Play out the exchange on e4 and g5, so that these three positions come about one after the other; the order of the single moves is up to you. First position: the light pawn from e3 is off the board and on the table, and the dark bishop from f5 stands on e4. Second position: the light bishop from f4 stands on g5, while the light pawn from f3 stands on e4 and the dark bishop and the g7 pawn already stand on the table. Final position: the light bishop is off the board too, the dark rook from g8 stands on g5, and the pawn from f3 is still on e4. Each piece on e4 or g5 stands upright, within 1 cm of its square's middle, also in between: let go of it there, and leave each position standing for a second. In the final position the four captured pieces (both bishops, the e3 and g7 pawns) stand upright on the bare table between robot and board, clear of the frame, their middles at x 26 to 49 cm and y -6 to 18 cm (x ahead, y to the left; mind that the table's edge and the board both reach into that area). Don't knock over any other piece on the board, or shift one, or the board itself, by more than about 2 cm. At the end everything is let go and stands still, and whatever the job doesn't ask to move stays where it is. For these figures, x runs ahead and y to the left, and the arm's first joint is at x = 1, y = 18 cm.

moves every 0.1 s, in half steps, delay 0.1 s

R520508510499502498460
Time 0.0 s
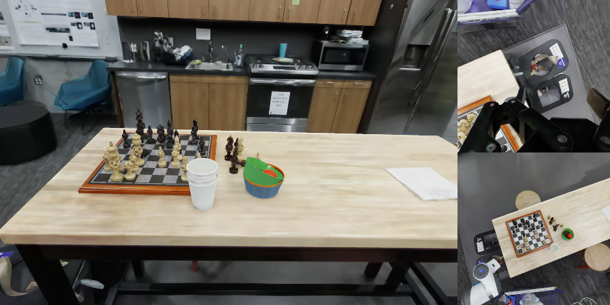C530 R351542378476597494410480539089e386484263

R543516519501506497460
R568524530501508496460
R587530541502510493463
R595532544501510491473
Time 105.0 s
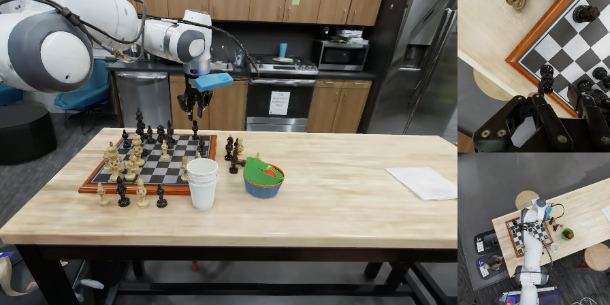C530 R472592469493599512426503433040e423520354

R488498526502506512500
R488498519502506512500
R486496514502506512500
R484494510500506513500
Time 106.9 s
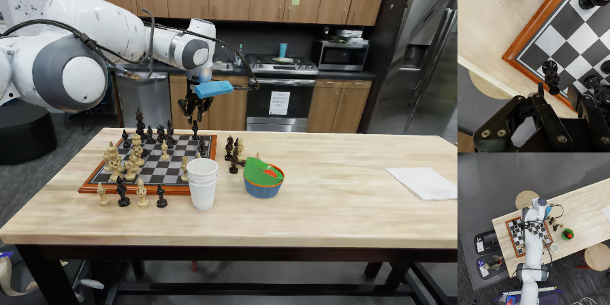C530 R471598473488598512423499436040e425528357

R500528500
R500526500
R500526500
R503524501
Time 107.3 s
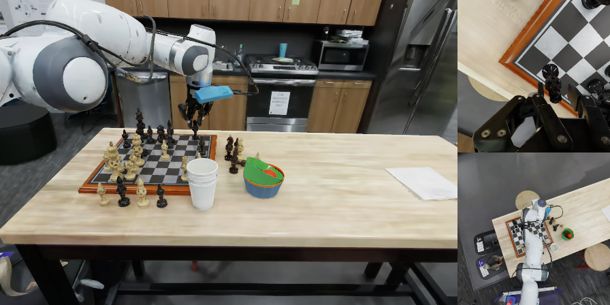C530 R471602473488598512423499436040e425528357

R503524501
R503524501
R501518502
R501512502
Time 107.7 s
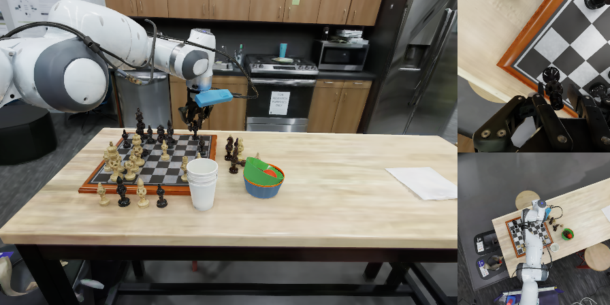C530 R471605473488599512423498437040e425528357

R501506502
R503504501
hold
hold
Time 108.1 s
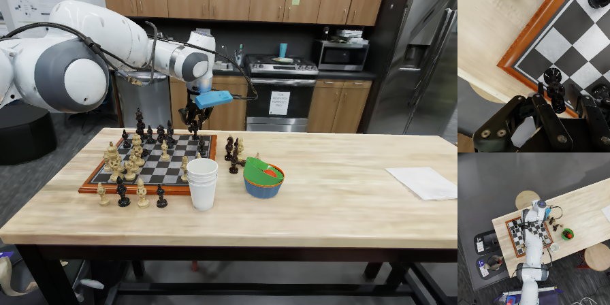C530 R471606473488598513423499436040e425528357

hold
R499496496
R499494496
R499494496
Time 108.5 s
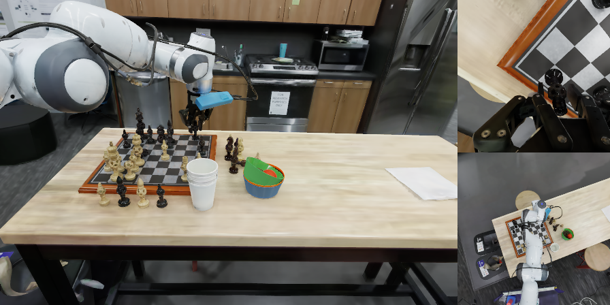C530 R471607473489598514424500435040e425528357

R499494496
R499496496
hold
hold
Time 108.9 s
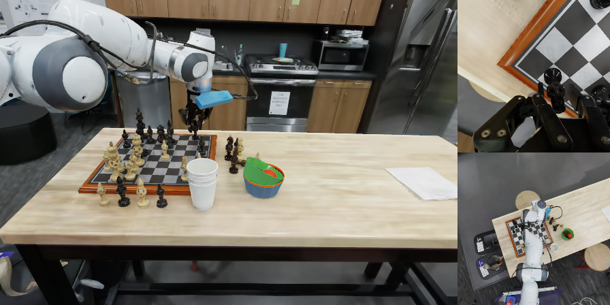C530 R471606473489598514424500435040e425528357

hold
hold
hold
R501500502500500500460
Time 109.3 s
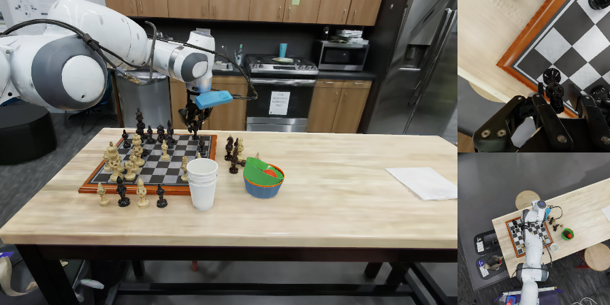C530 R471606473488598513424500435040e425527357

R501500502500500500460
R501500502500500500463
R501500502500500500472
R501500502500500500475
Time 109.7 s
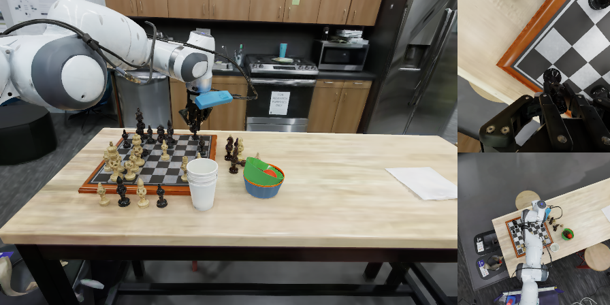C530 R471606473489598513424500435025e425527357

R501500502500500500475
R501472502500500500475
R501444502
R500446500
R499460498
R499480496
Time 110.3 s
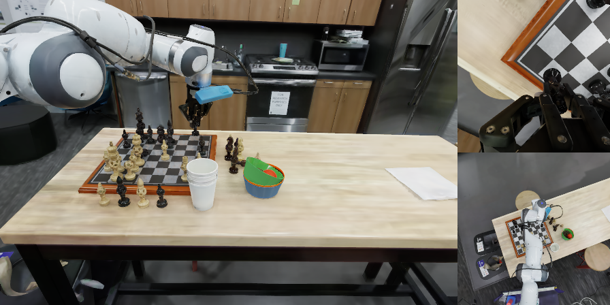C530 R471601473489598514424501435025e425526356

R499496496
hold
hold
hold
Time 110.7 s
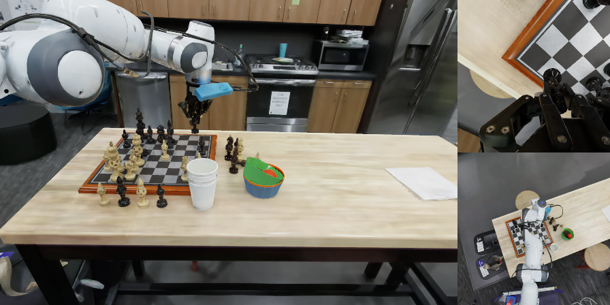C530 R470599473489598514424501435025e425526356

hold
R503500503
R503502503
R503504503
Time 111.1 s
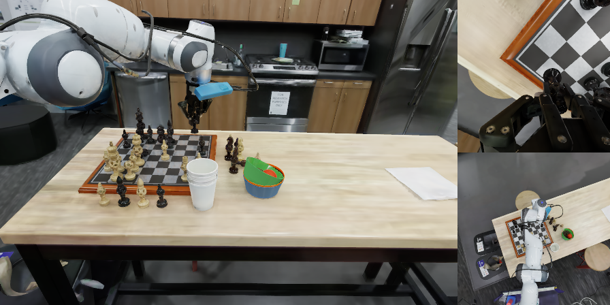C530 R470599472488598513424500435025e425526356

R503504503
R503504503
hold
hold
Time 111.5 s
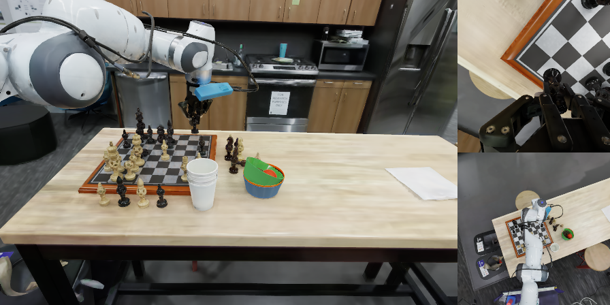C530 R470599473488598513424500435025e425527356

hold
hold
R500492481497494499490
R500488466497490499490
R498486435499482498490
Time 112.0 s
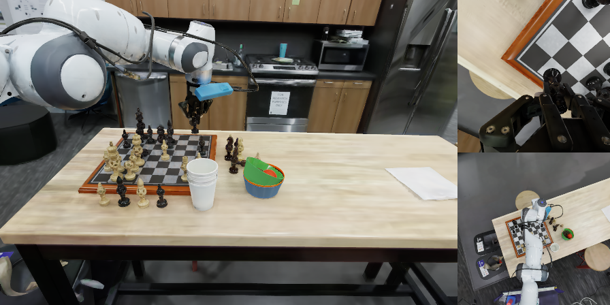C530 R471599473488598513424500435025e425527357

R494486408500476500490
R490484397500474500490
R484488387500472500490
R477494383502472499490
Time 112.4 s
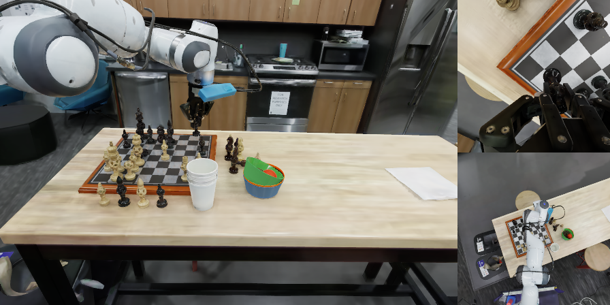C530 R473598465488599511429499430025e425519352

R474500386502474499490
R473510397502476499490
R474514410504480501490
R477514430504484501490
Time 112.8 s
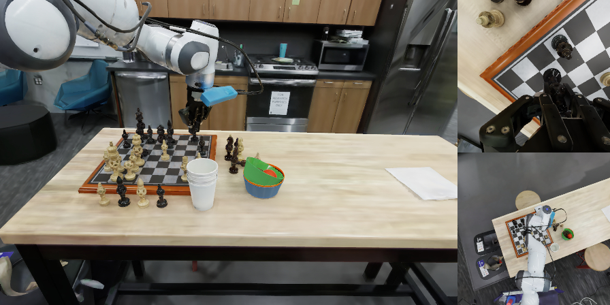C530 R472599453486599509436498423025e423509345

R478518444504486501490
R479520459504486501490
R482516468506488500490
R485516476506490500490
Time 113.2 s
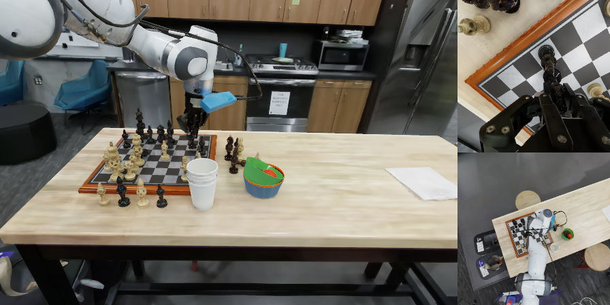C530 R471602446486599507440497420025e422505341

R487514481506492500490
R488514483506494500490
R488514485506494500490
R489512487506494500490
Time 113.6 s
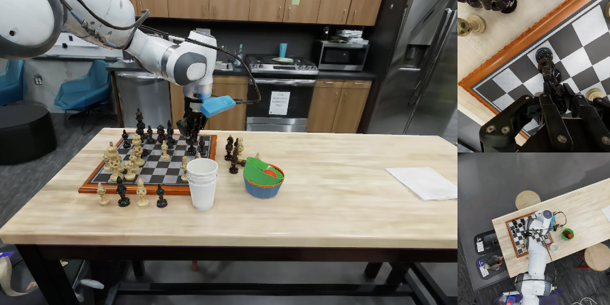C530 R471605445486599507441497419025e422505341

R489508487506494500490
R490504489506494500490
R490502489506494500490
R490502489506494500490
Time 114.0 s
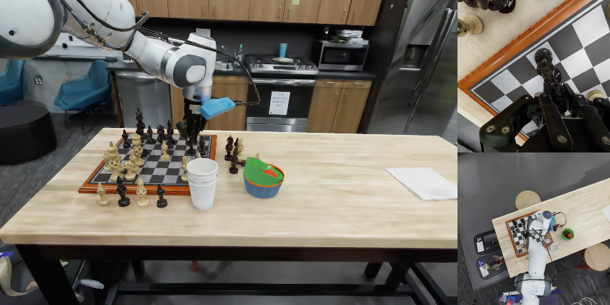C530 R471606445486599507442498419025e422505341

R490502489506494500490
R489502487
R488502485
R489502487
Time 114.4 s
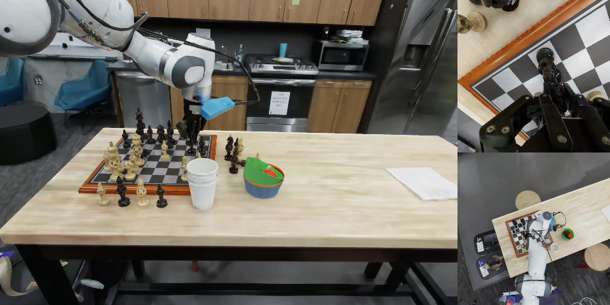C530 R470606445487599510443500418025e422504340

R493502492
R497502497
hold
R501502504
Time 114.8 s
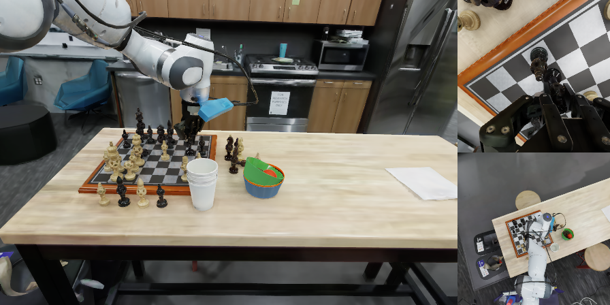C530 R469606443486599510444500417025e421502339

R501502504
R501502504
R501502504
R503502503
R503502503
R503502503
R503502503
R503502503498500501515
R503502503498500501515
R503502503498500501515
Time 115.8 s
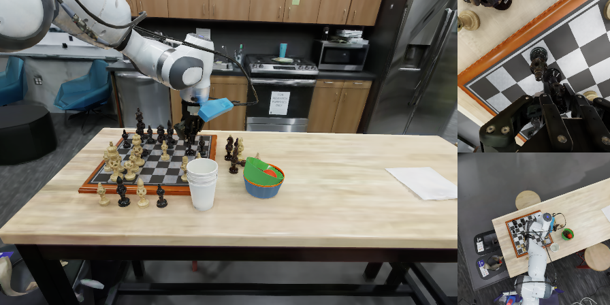C530 R469606443486598510444500417028e421502339

R503500503500500500509
hold
hold
R500462500
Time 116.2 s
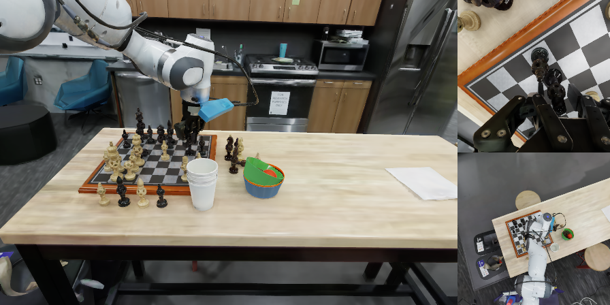C530 R469606444486598510444500417040e421503339

R498426501
R497392497497500499500
R495370491494502496500
R488366472490502489500
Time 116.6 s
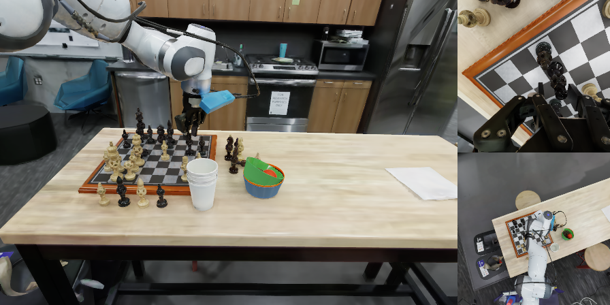C530 R470598445485598510445500417040e421502338

R484370455487504481500
R474384435484504478500
R465394421484504478500
R457406405484506480500
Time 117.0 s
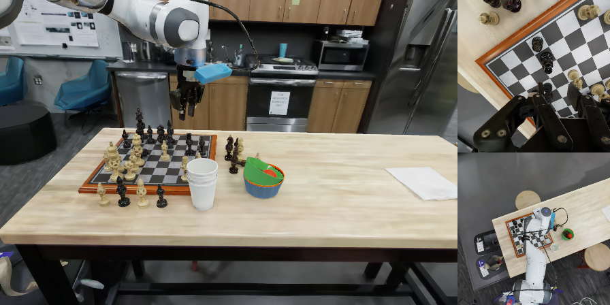C530 R468579442490599506445500416040e417497333

R454414391486506479500
R465444409490506484500
R477470430493506488500
R488492449495506491500
